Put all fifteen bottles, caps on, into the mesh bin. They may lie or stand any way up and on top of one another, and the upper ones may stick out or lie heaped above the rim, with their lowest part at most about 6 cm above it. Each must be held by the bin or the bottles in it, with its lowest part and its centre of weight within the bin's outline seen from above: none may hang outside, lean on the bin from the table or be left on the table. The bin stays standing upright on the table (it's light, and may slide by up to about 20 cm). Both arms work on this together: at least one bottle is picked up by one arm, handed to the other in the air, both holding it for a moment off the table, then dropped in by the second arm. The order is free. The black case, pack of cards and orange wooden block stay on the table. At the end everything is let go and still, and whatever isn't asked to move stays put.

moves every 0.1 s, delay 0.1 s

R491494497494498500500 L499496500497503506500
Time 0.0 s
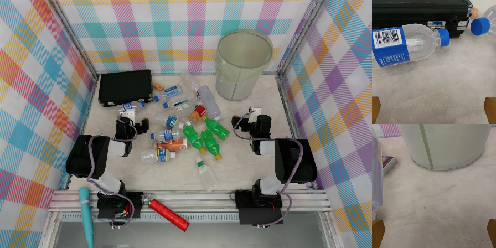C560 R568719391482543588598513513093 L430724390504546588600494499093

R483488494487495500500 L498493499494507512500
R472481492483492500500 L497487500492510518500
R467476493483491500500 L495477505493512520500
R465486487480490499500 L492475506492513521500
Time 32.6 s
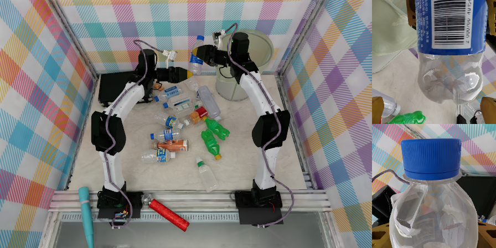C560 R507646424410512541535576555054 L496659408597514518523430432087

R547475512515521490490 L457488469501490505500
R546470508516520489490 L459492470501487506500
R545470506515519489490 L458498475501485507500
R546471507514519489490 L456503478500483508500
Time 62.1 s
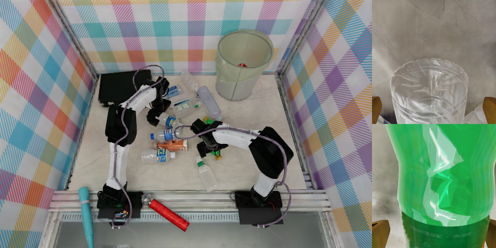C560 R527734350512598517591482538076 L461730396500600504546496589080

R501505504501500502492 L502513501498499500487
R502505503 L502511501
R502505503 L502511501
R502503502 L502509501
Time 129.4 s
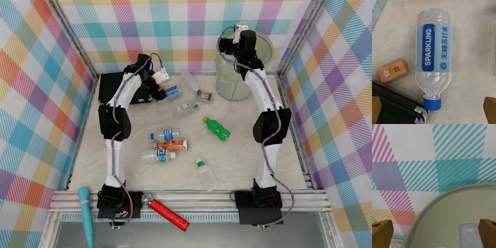C560 R542647450480523595598508519077 L462707427537586537546517413092

R469515465488491495500
R468520467487490495500
R467521467487490495505
R466518467488490495505
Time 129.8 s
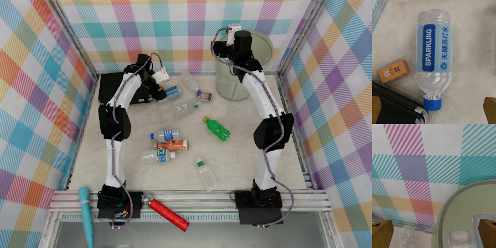C560 R533648442474529592597506525079 L462707427537585537547518413092

R465518467488489495505
R465519467488489495500
R466524469488488494500
R465528471488488494500
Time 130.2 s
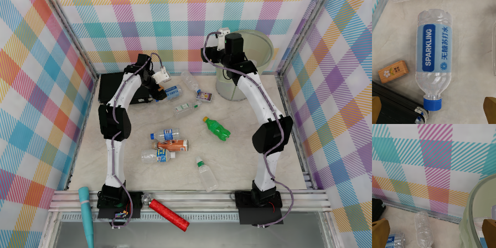C560 R522650434467536587594504533084 L462707427537585537546518413092

R466533473489488494500
R466536475489489495500
R469541479489489495506
R472542482490490495506
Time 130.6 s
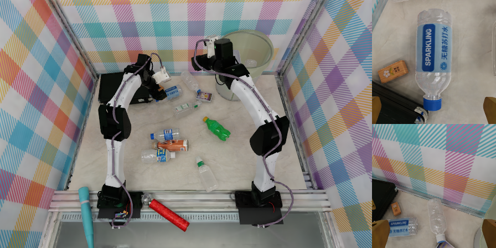C560 R512657428461544581591503542086 L462707427537585537546517413092

R477548488491492496505
R480553492492493496500
R484553498494494497500
R486550503497495499500
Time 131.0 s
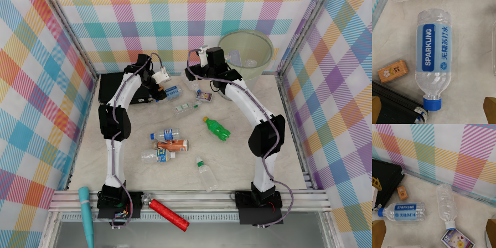C560 R507670425460552576589502546091 L462707427537585537546517413092

R490550508498496500500
R492553511499496500500
R496554514499497500500
R499558516
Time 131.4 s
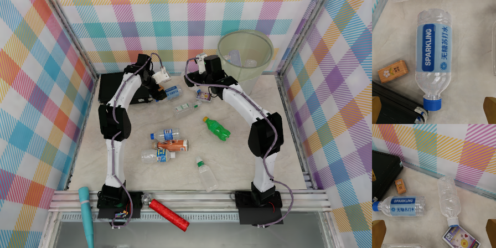C560 R506680426459551575588501547091 L462707427537585537546517413092

R504561517498499500500
R509560519498500500500
R509546516
R509542515498500500500
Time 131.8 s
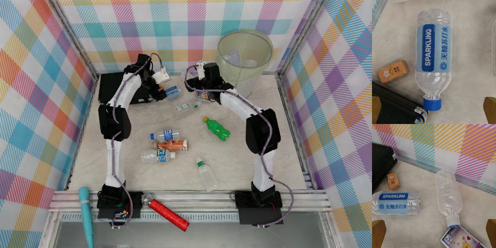C560 R508693430460551576589501546091 L462707427537585537546517413092

R508539513
R509542512497499499500
R508543508496499498500
R507543507494499497500
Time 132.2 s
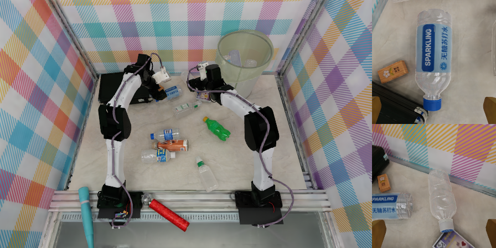C560 R510696433461550577590500545091 L462707427537585537546517413092

R505540506494498497500
R505538507494498497500
R506535507494498498500
R505530508495498498500
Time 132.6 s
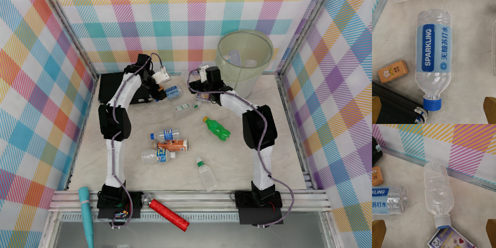C560 R511702434463553576590499545091 L462707427537585537546517413092

R504527508495498499500
R503525508496497499500
R503525507495497499500
R503523505495498499500
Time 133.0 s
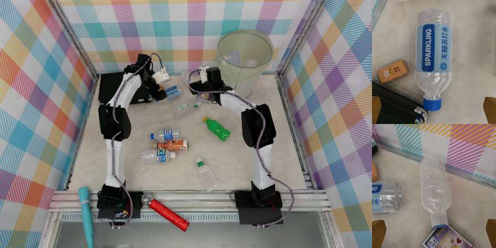C560 R512705436463554575589499545091 L462707427537585537546517413092

R502521504496498499500
R502521502495498499500
R501521502495498499500
R501521502495498499500
R501521502495498499500
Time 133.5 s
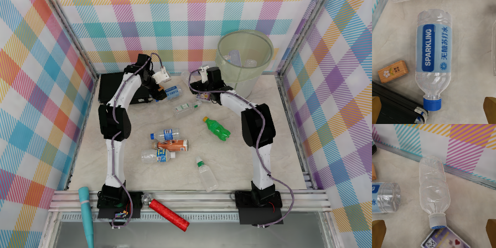C560 R512706437462554575589499546091 L462707427537585537546517413092

R502520500495499499500
R502515499496499500500
R501507499
hold
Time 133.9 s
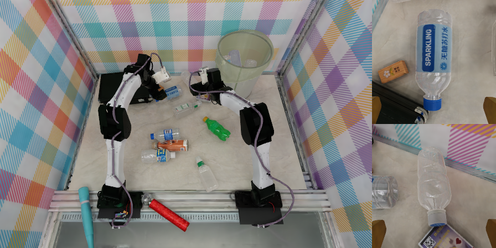C560 R513710437462557573589500546091 L462707427537585537546518413092

hold
hold
hold
R497509507500499499500 L505510505
R493519515500497499500 L510519510
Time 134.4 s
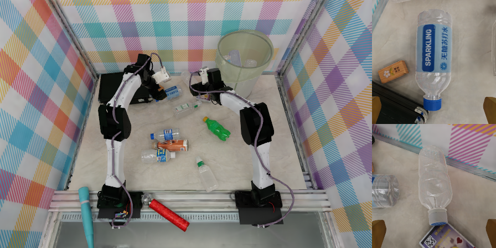C560 R512710437461557573588500547091 L462707427537585537546518413092

R490527520499496499500 L513529514500501500500
R489532520499495499500 L515539516
R489530520499495499495 L518551517
R488527520500494499495 L519557517497502501500
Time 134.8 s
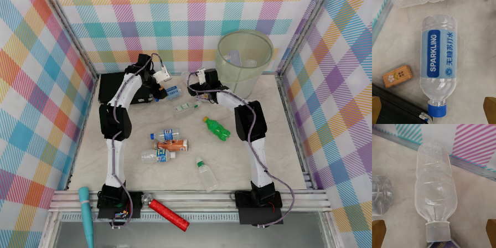C560 R509720444459558570586500550089 L464710430538584539546520413092

R488523519501496499500 L518555516497501501500
R489521516500497500500 L515547516
R491518512 L513538516500501500500
R494512507 L510528513
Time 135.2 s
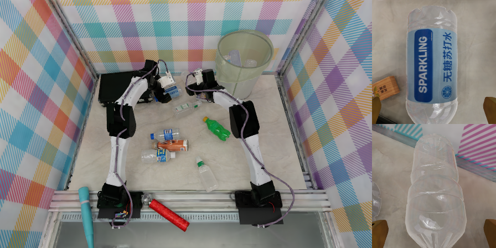C560 R505728451457558569585500553087 L468722433538585537544518412092

R495510504 L510527511
R495509504 L510528509
R494510505 L510531509
R494512504 L510533507
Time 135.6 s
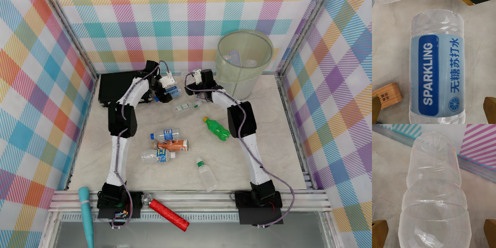C560 R504729453456557570585500553087 L469723435538584538544520412092

R494512503499499499500 L510533507497500501500
R494512502 L509531506
R493510502 L509530506
R494509501 L508529504
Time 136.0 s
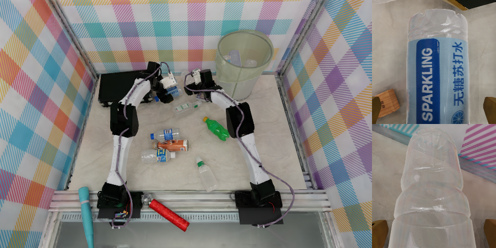C560 R503732455456557569585500553087 L470726436539584538543519412092

R495507499499498499483 L507527504497500501478
R495506498499498499483 L506526504497500501477
R495504497500499499491 L506525503497500501488
R496504498 L505525501497500501500
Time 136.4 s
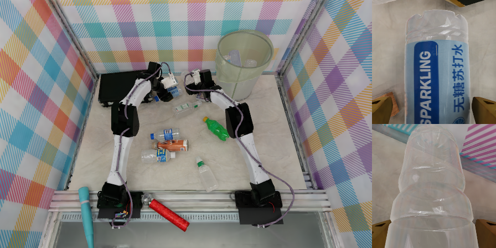C560 R503733455456558569584500554070 L471727437539584538543520412070

R496504497 L505526500497500501500
R496504497 L504524499497500501500
R497504498500499500468 L503518500497499501468
R499504499500500500468 L501509501499499500468
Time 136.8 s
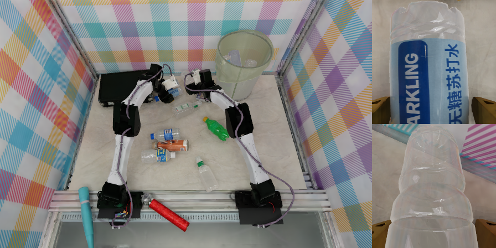C560 R503733455456558569584500554062 L472732436539585536543518411062

R499504499500500500477 L499502502500499500476
R499504499500500500478 L498503499499499501477
R499504499500500500478 L498503499499500501477
R499504499 L498503499
R499504499 L498503499
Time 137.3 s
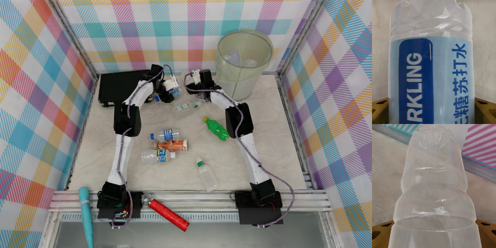C560 R503733455456557569584499554061 L472732437539585536543518412061

R499504498 L498503499
R499504498 L498502499
R500504498 L498502499
R500504498 L498503498
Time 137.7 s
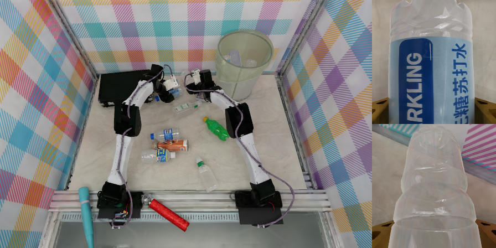C560 R503733456456557570584499554061 L472732437539585536543518412061

R500504498 L498502498
R500504498 L498502497
R500504498 L498502498
R500503498 L498502498
R500504498 L498502498
R500503498 L499502498
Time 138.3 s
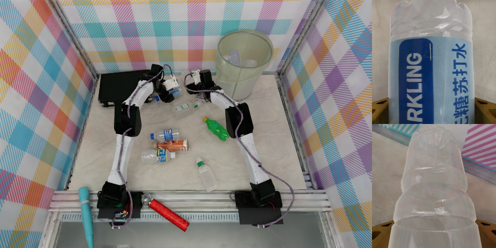C560 R503733456456557570584499554061 L472732437538585536543518412061

R500503498 L499502498
R500503498 L499502498
R500503498 L499502499
R500503498 L499502499
R500503498 L499502499
R500503498
R500503498
R500503498
R500503498
R500503498
R500503498
R500503498
R500503498
R500503498
R500488500501500500490
R499473501503500501490
R498460502505500502490
R496447497505499502490
R493434492505499502490
R491421489506499503490
R494423495508500504490
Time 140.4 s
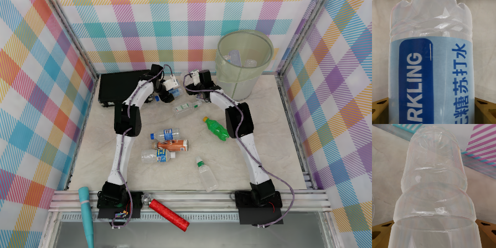C560 R501732451456561566583500556061 L472732437538585536543518412061

R498426504511500505490
R502430511513501505490
R503422507513502506490
R503424507513502505490
